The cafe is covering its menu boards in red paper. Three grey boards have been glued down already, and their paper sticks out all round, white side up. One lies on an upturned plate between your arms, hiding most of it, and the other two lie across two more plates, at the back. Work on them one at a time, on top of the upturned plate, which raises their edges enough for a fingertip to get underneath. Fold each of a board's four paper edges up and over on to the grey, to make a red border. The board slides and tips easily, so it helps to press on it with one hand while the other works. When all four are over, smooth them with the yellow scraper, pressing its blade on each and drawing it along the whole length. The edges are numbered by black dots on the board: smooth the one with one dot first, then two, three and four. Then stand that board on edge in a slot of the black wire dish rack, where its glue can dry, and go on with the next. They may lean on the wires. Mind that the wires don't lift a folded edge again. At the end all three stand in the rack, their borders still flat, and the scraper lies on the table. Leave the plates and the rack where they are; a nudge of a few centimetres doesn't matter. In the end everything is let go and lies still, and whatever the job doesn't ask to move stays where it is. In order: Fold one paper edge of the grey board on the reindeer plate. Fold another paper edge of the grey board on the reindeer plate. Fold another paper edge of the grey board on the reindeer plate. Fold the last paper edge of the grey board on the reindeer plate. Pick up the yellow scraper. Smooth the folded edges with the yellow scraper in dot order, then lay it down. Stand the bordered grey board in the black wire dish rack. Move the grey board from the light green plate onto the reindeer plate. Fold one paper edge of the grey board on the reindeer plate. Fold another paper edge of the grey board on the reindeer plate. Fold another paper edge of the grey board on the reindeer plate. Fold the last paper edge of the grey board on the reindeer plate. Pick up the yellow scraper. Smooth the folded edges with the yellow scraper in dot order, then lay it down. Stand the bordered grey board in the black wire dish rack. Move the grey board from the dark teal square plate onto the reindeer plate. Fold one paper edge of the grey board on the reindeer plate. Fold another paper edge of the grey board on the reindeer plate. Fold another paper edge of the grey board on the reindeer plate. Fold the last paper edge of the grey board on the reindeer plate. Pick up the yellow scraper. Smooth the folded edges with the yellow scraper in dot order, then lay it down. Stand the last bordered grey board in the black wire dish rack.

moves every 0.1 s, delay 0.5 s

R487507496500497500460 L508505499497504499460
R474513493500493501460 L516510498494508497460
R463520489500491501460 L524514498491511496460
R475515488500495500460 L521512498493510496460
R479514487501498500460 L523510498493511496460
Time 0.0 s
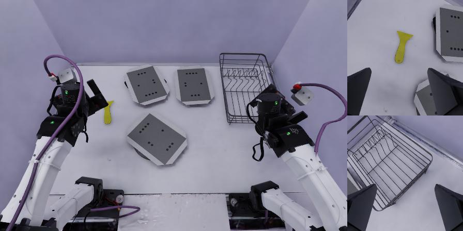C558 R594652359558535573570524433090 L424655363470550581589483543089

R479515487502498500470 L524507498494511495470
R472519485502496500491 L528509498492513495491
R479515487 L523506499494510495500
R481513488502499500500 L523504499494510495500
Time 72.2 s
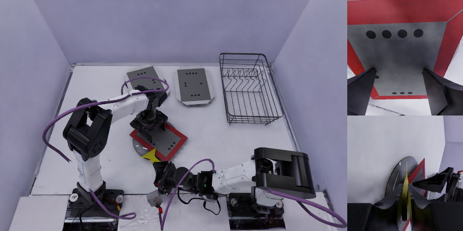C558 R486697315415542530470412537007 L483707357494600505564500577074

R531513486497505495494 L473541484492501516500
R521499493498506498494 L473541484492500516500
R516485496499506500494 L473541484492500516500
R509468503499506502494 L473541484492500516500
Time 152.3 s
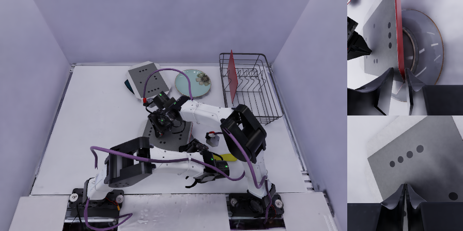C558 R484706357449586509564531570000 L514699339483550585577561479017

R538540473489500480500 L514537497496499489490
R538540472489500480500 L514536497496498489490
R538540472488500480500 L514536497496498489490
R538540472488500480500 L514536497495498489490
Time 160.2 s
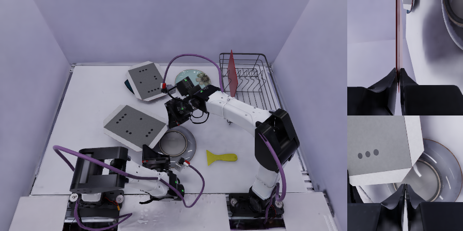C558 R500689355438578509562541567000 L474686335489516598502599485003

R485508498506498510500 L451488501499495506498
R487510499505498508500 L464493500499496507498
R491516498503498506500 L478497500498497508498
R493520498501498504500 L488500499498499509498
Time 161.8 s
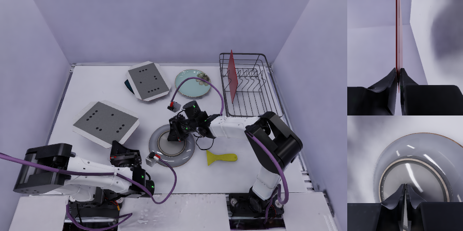C558 R497706353425564517555546570000 L450678334484516597502599484003

R495528496494501490500
R495529496494501490500
R496529495494501490500
R496530494493501490500
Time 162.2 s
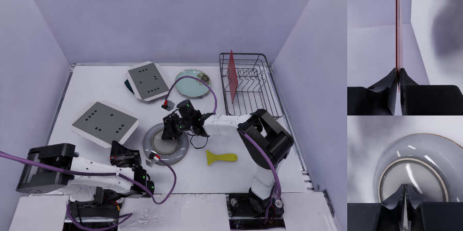C558 R489706355423562516553546571000 L450678334483516597501599484003

R496530494493501490500
R496531494493501489500
R496532494493501489500
R502532491493501489500
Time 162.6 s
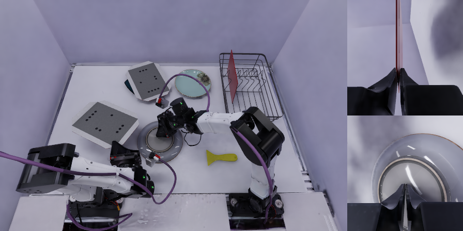C558 R483706358423562516553546571000 L450678334483516597502599484003

R509532489493501489500
R509518489495501493500
R504504492496500497500
R504503492496500497500
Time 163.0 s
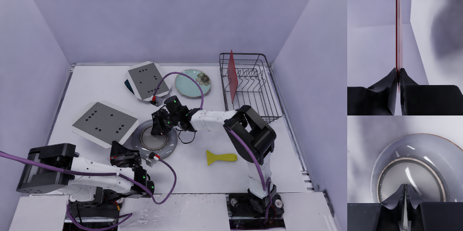C558 R477706360423562516553546571000 L450678334483516597502599484003

R504489492496500497500
R504478492497499497500
R504472493497499497500
R507465494
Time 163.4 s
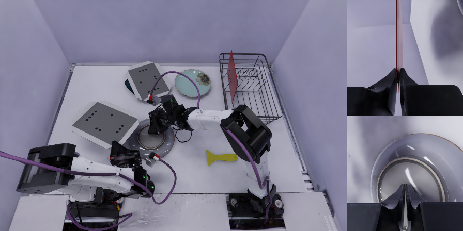C558 R476705361423562517553546571000 L450678334483516597502599484003

R507460497
R508461498503500502500
R507464499503499503500
R506469500503499503500
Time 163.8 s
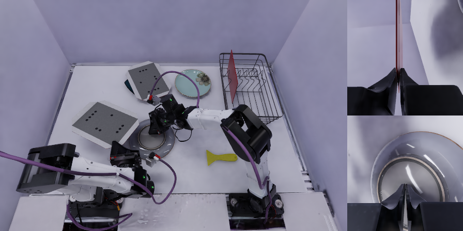C558 R477705359426566514555547569000 L450678334483516597502599484003

R507474501502499502500
R507475502502499502500
R507474503503499502500
R506471503504499503500
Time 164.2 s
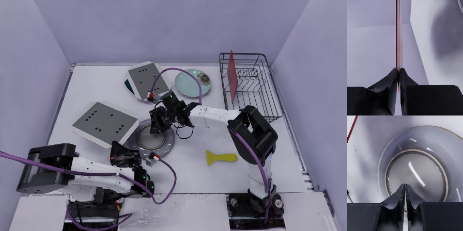C558 R479699358427566514555547569000 L450678334483516597502599484003

R504471504504498504500
R502473504504498504500
R501477504504498504500
R501479503504498504500
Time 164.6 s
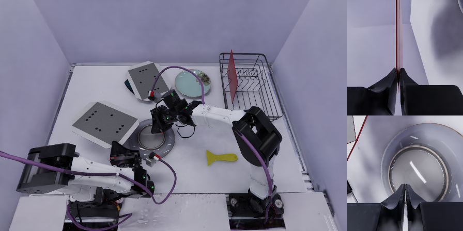C558 R481697357428568513556547568000 L450678334483516597502599484003

R500480503504498504500
R500480503504498504500
R500482502503498504500
R499486502502499503500
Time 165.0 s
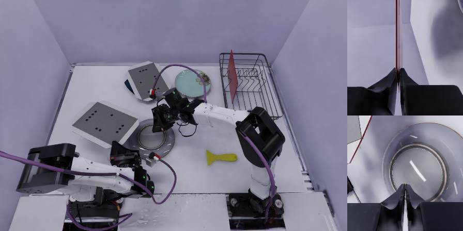C558 R482695357428568514557547568000 L450678334483516597502599484003

R499494501
hold
R500503499
R500503499
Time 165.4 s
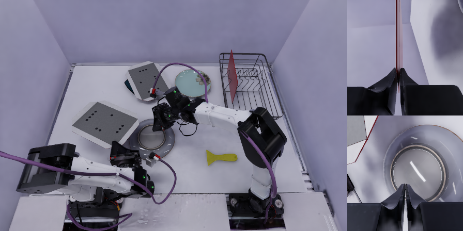C558 R482691358426566514555546569000 L450678334483516597502599484003

R500503499
R500503500
R500503500
R500503500
